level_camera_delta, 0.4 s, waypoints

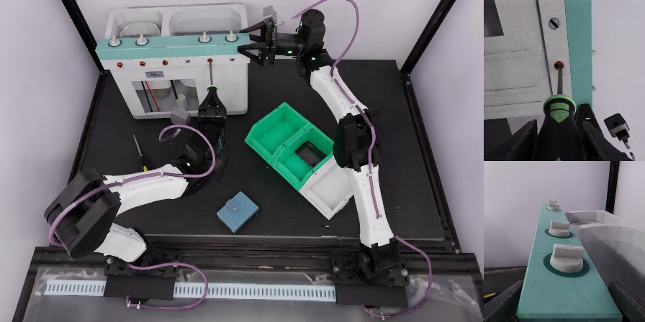R -1 643 715, -100 -3 8, 8 1 100, 57. L -82 679 543, -3 0 100, 13 -99 0, 31. Camera 955, -1 88 47, 100 1 0

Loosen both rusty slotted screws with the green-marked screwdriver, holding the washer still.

R502500502499501500494 L498503496506503431489
